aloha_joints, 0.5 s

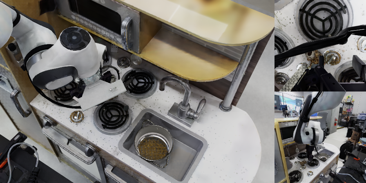R joints 30 52 -17 -109 54 162 -93, 612 98 89, 15 8 -99, -88 47 -9, 52. Camera 212 -341 990, 45 31 -84, 56 -83 0
[0.516, 0.901, -0.299, -1.894, 0.941, 2.824, -1.631, 0.61]

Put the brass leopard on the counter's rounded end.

[0.362, 0.895, -0.182, -1.838, 0.931, 2.870, -1.974, 0.62]
